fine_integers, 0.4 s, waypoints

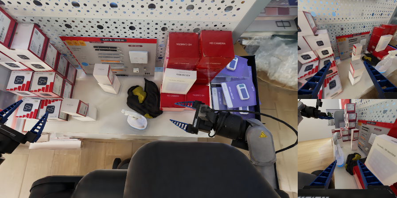R 271 -81 220, 27 91 -32, 96 -28 -1, 67. L 243 421 321, 90 -36 -25, -37 -93 0, 101. Camera 145 21 838, 28 1 -96, 4 -100 0
27089,-8098,22007,-16878,-12542,-12058,6662,24316,42080,32065,22772,-4356,17632,10100

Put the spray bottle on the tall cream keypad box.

25984,-2744,22432,-15781,-13648,-11208,6591,24315,42080,32064,22772,-4356,17632,10100
